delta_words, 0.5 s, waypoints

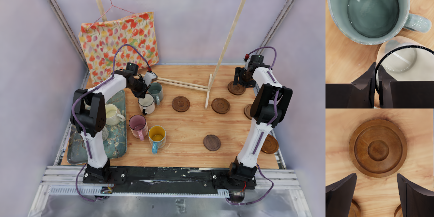R 457 786 627, 10 85 52, 98 0 -19, 65. L -122 772 546, 45 84 30, 54 1 -84, 6. Camera 856, -1 86 51, 100 2 0

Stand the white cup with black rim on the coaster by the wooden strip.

R right 2 up 2 away 4 tipaway 1 ccw 1 L right 9 up 124 near 14 tipaway 0 close 6
